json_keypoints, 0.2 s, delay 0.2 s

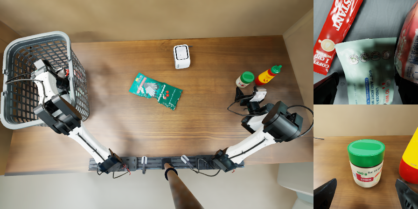R 386 -471 46, 98 3 -19, 3 -100 -1, 98. L 417 525 47, 20 1 -98, 42 -91 8, 87. Camera 43 34 905, 29 1 -96, -2 -100 -2
{"right": {"points": [268.4, -474.0, 69.2, 384.6, -411.6, 47.2, 387.7, -529.5, 45.5]}, "left": {"points": [393.7, 524.2, 164.3, 439.4, 476.2, 50.8, 394.8, 573.5, 42.4]}}

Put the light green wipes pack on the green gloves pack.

{"right": {"points": [268.3, -473.9, 69.2, 384.5, -411.4, 47.2, 387.6, -529.3, 45.3]}, "left": {"points": [393.4, 524.4, 159.9, 437.8, 475.2, 46.2, 392.6, 573.0, 37.6]}}
